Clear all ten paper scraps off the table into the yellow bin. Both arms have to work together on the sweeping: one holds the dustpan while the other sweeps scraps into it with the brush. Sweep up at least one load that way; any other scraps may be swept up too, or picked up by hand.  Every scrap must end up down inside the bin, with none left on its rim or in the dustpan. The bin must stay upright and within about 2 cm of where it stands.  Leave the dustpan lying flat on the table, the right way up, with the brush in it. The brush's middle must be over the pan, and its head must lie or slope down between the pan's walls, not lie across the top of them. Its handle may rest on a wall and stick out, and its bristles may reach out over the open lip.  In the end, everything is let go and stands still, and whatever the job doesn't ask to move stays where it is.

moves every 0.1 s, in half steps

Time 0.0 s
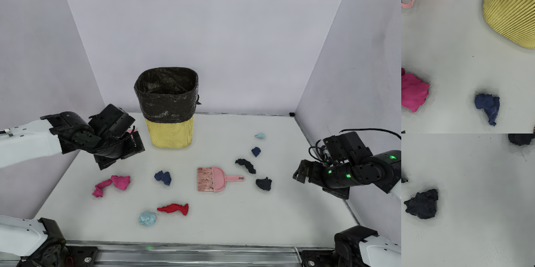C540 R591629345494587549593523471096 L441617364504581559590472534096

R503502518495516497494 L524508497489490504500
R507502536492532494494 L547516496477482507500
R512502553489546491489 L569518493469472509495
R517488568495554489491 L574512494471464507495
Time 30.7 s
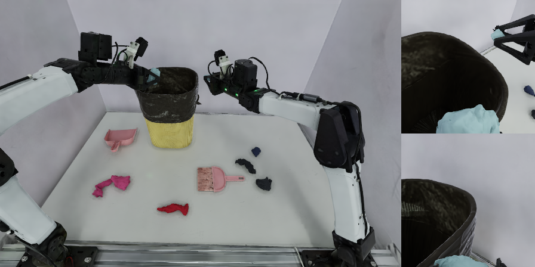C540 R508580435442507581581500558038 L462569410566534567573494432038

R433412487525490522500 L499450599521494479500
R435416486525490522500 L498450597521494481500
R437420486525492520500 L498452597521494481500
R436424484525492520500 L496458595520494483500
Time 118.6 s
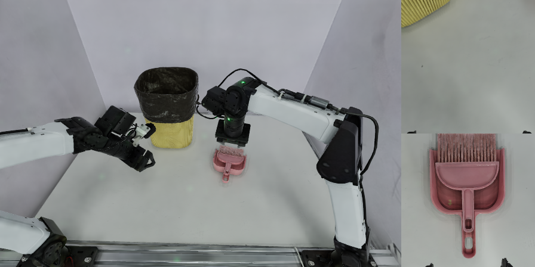C540 R530617375510594533596500473046 L454625366534583544580499441080

done
